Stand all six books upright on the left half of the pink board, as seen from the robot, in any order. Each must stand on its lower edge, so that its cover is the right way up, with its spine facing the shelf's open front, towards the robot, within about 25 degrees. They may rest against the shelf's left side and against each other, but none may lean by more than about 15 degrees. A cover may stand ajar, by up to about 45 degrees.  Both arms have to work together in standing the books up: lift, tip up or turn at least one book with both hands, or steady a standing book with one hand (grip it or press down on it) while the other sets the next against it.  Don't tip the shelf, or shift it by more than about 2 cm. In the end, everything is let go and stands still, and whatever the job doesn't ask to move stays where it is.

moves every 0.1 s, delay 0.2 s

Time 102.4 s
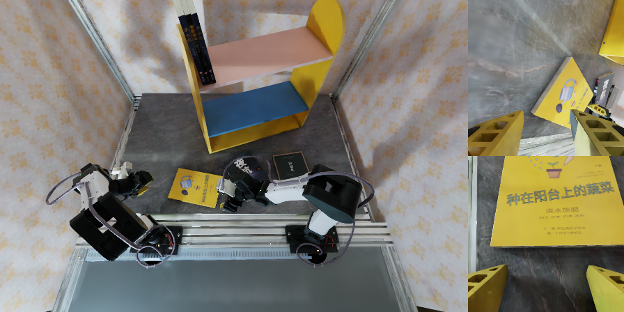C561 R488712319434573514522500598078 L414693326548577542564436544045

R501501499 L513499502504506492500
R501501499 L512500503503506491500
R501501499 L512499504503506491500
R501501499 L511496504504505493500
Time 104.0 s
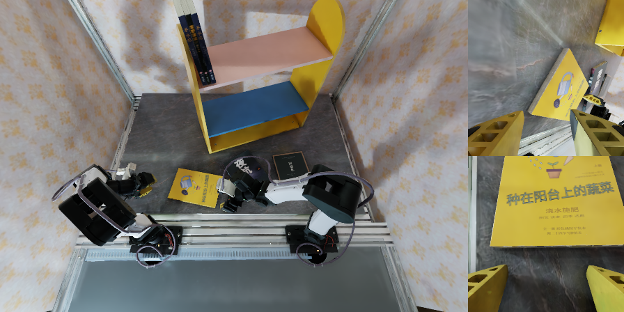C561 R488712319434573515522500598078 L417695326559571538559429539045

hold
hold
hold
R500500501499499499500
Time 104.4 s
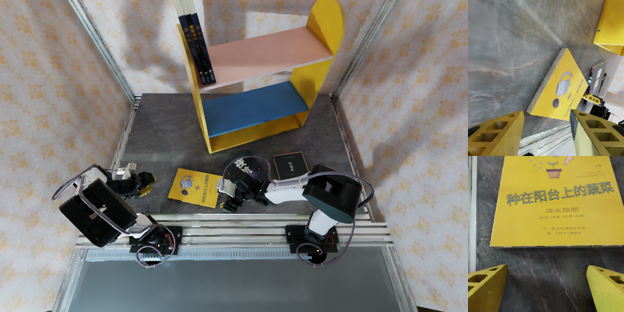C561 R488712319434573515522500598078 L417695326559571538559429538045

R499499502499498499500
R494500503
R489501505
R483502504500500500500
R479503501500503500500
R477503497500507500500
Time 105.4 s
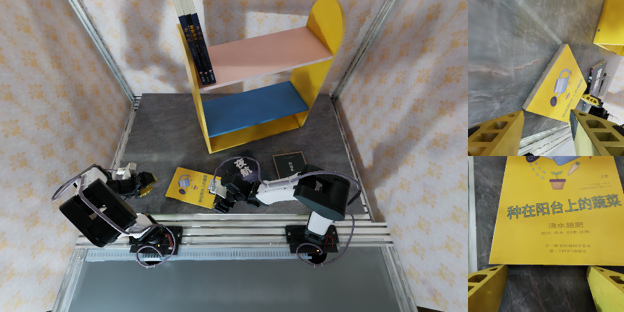C561 R480712318435574518526500596078 L417695326559571538560429538045

R477504503500518500500
R478504504500518500500
R479504505500519499500
R479504506500519499500
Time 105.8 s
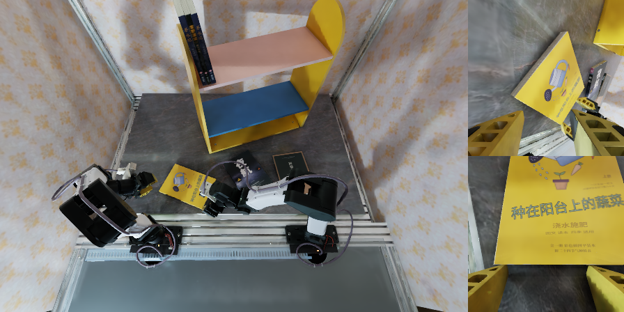C561 R471712315438574527539500592078 L417695326559571538560429538045

R478505507500519499500
R479505508500518499500
R480505509500518499500
R480505509500518499500
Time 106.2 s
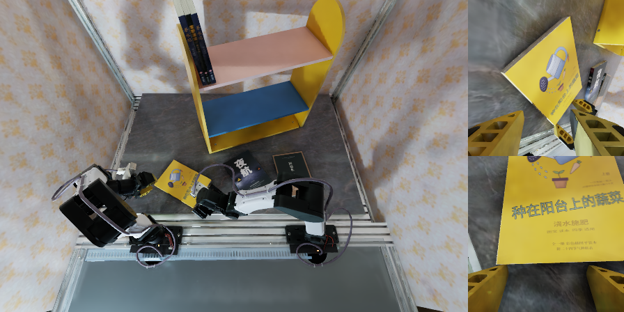C561 R463712315443574536554500584078 L417695326559571538559429538045

R480505510500518499500
R480506511500518499500
R480506512500518499500
R481506513501518499500
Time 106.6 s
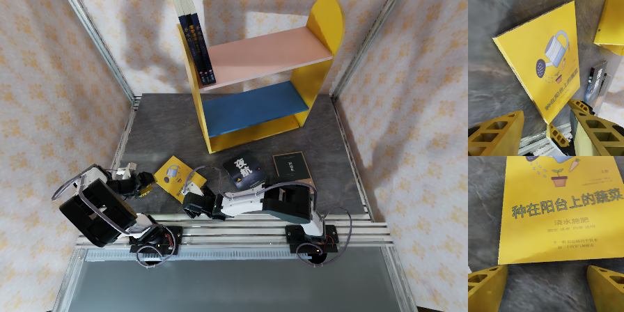C561 R455712316450574544566500575078 L417695326559571538560430538045

R482506514501518499500
R486507514501515499500
R490507513501513499500
R496507512501509499500
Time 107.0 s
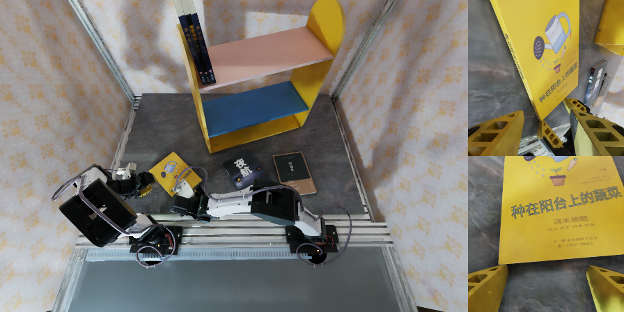C561 R448712318457574552577500564078 L417695326559571538560430538045

R498507511501506499500
R504501504501504499500
R507495498501503499500
R511474492
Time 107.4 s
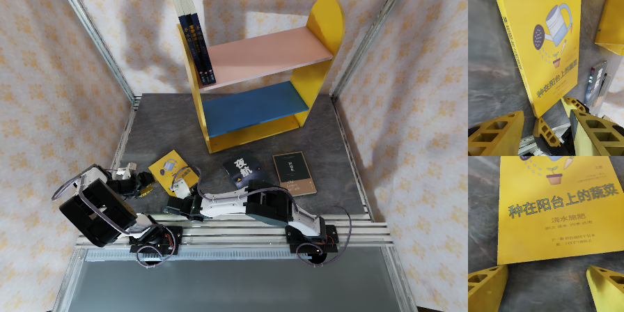C561 R446712319461574554581500558078 L417695326559571538560430538045

R513454487
R511455489
R503458496502500504500
R496464504503501507500
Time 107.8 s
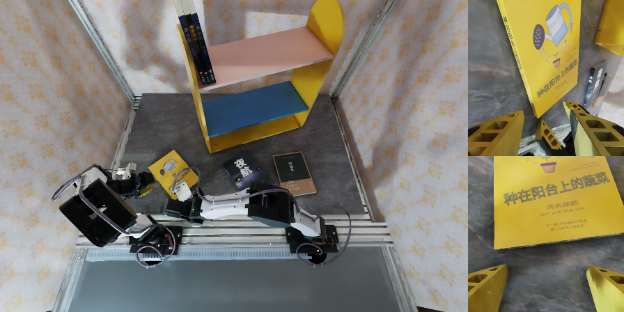C561 R450710315466577554582496557078 L417695326559571538560430538045

R494470508503502507500
R493472508504501507500
R491471508504501508500
R491472508504501508500
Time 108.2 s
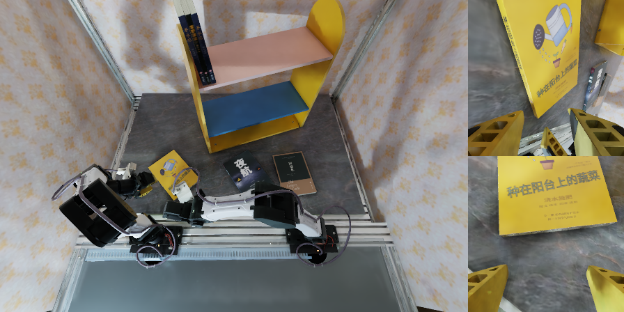C561 R452708313468579553582495557078 L417695326559571538560430538045

R491476507503501507500
R492485506503501505500
R493493504502500504500
R494497502
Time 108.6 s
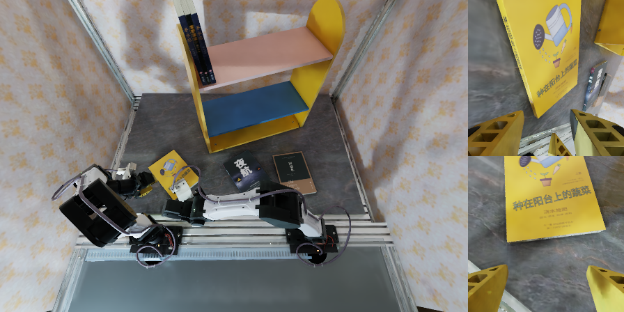C561 R451702314465576555583497556078 L417695326559571538560430538045

R495498501
R497500500
hold
hold
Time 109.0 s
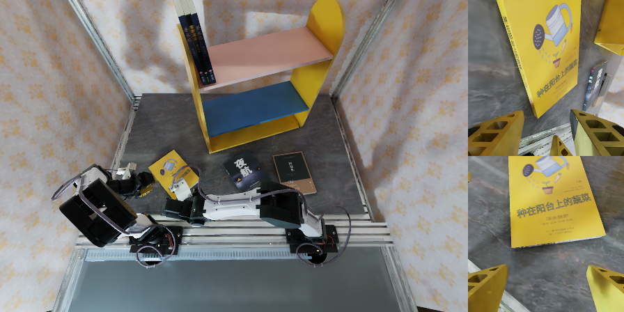C561 R450700315463574556583499556078 L417695326559571538560430538045

hold
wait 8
R500499501500496500494 L500501499
R500497502500493500494 L501502498500499500500
R502494508500486501482 L502503496500498500500
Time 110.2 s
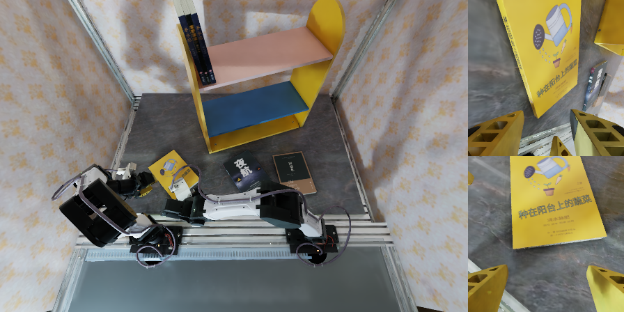C561 R449700315462574556582499557077 L417695326559571538560430538045

R505492515499480502485 L503504493500496499500
R506489526499476503477 L505507490499495499500
R502487531499473505485 L508510487499494498500
R500491533500471506477 L508511486499494498500
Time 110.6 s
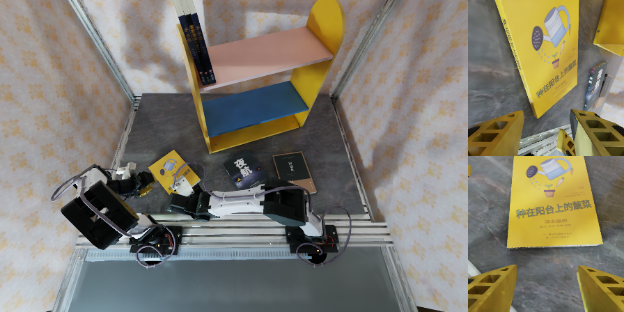C561 R452700319458574552576497565055 L417694326558571539561430538045

R500495531500469505484 L506511487499494498500
R497497518499474505492 L504509491499495498500
R496497517499473505485 L504509492499496498500
R497497517499473506485 L505508492500496499500
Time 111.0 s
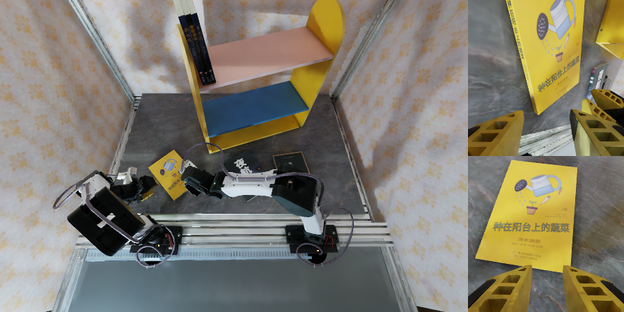C561 R455698334447573543562498579028 L419696322556571542558430541045

R497498512499476505491 L505508492500496499500
R499502514499477505485 L504508493500497499500
R498505511499477504486 L503508495499497498500
R496506509499477504500 L503508495499497498500
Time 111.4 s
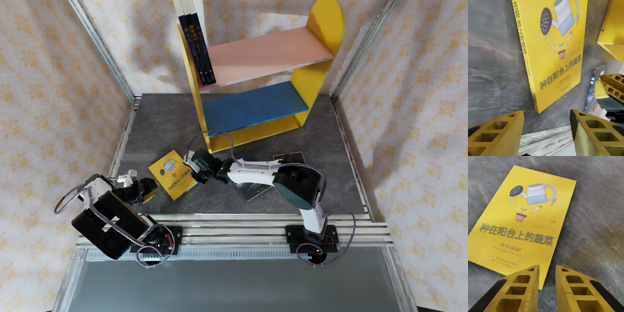C561 R457697343438571533547499588008 L420696321555571543558430542045

R494507506498481504500 L503508495499497498500
R493510503498482504500 L503507496
R492514499497482503500 L503507497
R493514499497483503500 L503507497
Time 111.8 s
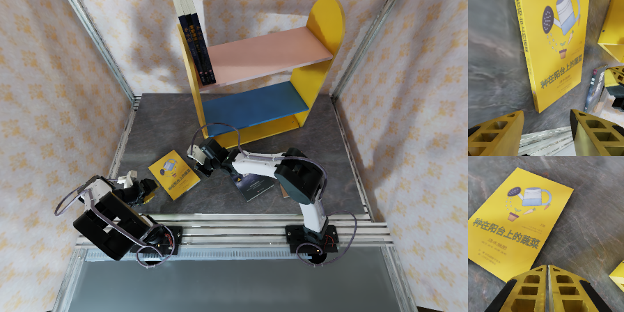C561 R458697349433569525533498594000 L420697320554571544557430543045

R494513501497484503500 L502505498
R496513500496485502500 L500502499
R496512497496487502500
R497516494495486501500
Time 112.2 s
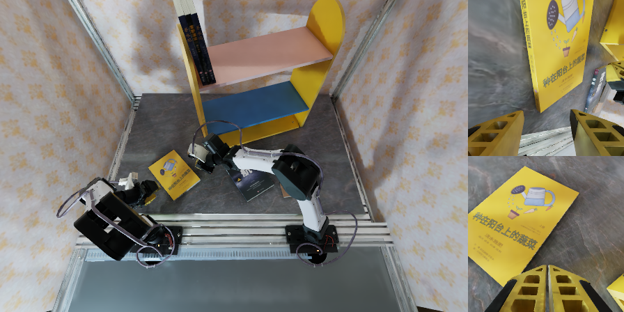C561 R458698352429568518522497597000 L420698319555571544555430545045

R498520492495485500500
R498520492494487500500
R500519491494490499500
R500515489493493499500
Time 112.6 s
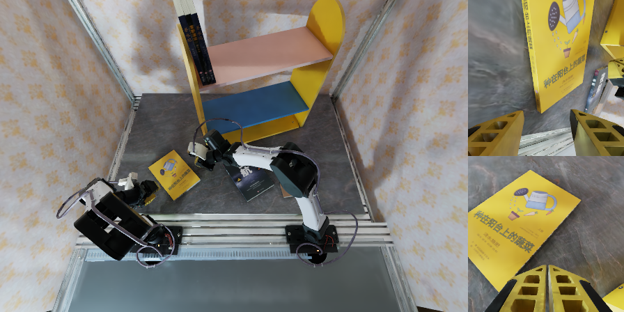C561 R457698354426566513514496599000 L420698319554571545555430545045

R499513489493494500500
R499513490493495500500
R499513490494495500500
R500512492494496499500
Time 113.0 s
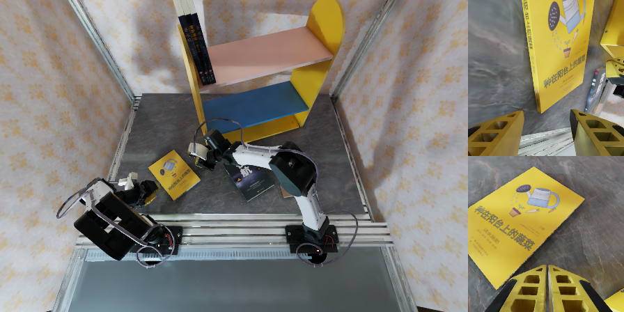C561 R457699353426566510510496599000 L420698319554571544555430545045

R500509494496497499500
R500504497497499500500
hold
hold
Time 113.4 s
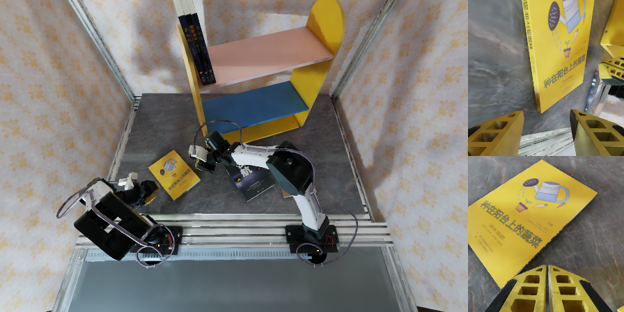C561 R457702351426567504506501600000 L420698319554571544555430545045

hold
hold
R500512501 L502515501500500499480
R500524501 L504530501500500499480
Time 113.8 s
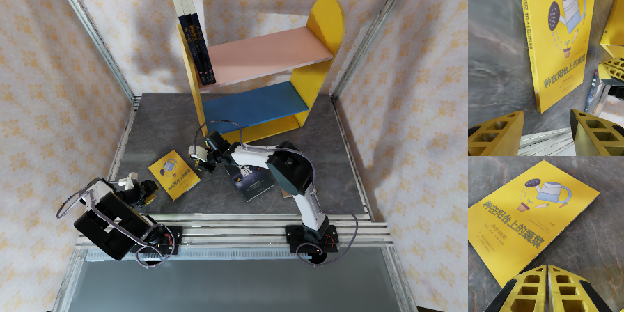C561 R457702351426567503506502600000 L420698319554571545555430545045

R500532501 L503535501500500500472
R501536501 L499531505501500502482
R502530500 L494522508503500504485
R502523500 L494518508503500504495
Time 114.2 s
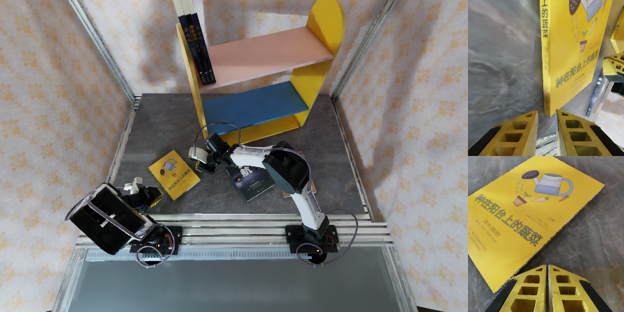C561 R457708351426568503506502600000 L423706317557570543552429547011

R502520500 L495514506503500503500
R504524498 L496511505
R506528497 L497509504
R509531495499501497500 L498507503
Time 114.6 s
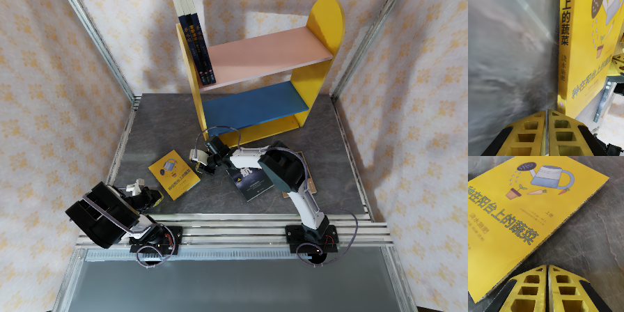C561 R455711352424565504506500600000 L422712318555571544554429546000

R511534494498501495500 L499506502
R512537493497501494500 L499507501
R513539492497502493500 L500508501
R513540491496502492500 L500509501
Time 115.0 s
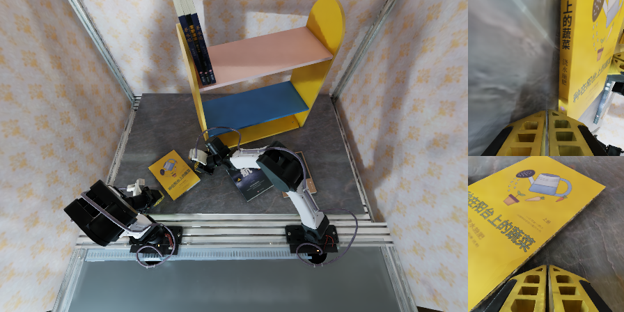C561 R454711353421561505505498600000 L422712319556569546553428544000

R514540488496502491500 L502509502498501503500
R514540487495502490500 L502509502497501503500
R513539485495502489500 L503509502497502504500
R512537484495503489500 L502509502497501504500
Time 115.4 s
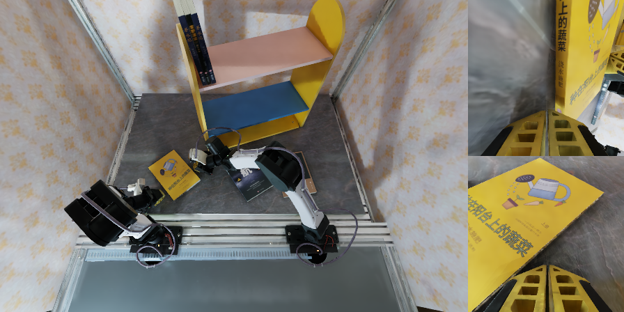C561 R452711354419559505504497600000 L423712320557567547551426544000

R512534472491500487500 L502507502496501505500
R510532461489498486500 L501505503495500505500
R510530453487496485500 L500504503495500505500
R510528449487495484500 L499503503496500504500
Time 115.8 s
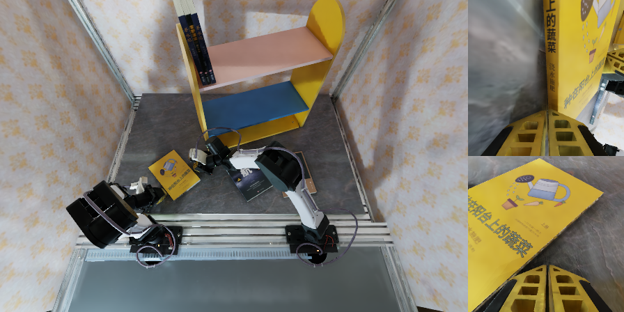C561 R452711354419559505504497600000 L425712322558567547552426543000

R512527454487495484500 L497502503497499504500
R511526453487494486500 L498500504499500503500
R509525450487493487500 L499498505501501502500
R508524448487492488500 L500496506502501501500
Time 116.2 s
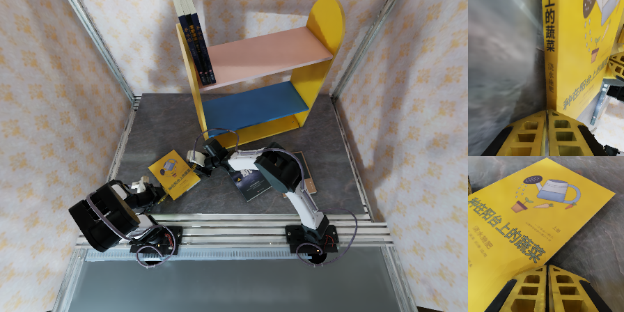C561 R451711351420560503503499600000 L426712322557569545552428545000

R506522446487490489500 L501495507503501500500
R505522443487490489500 L502494508504501499500
R504521441486489490500 L503492509505501499500
R503520439486488491500 L504491509505501498500
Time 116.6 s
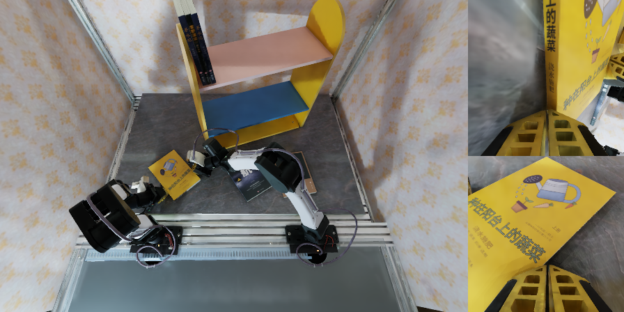C561 R451711351421561503503500600000 L426712322557569545552428546000

R502520437486487491500 L504490510506501498500
R502520438486487491500 L504490510506501497500
R502519438486487491500 L504491510506501497500
R502519438486487491500 L504490510506501497500
